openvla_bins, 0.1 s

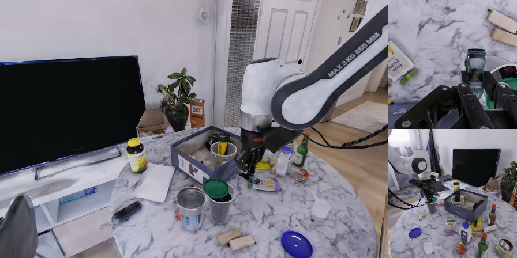R 177 143 603, 3 90 43, -78 29 -56, 26. Camera 589, -1 -89 -45

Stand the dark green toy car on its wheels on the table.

140 143 134 129 128 128 0
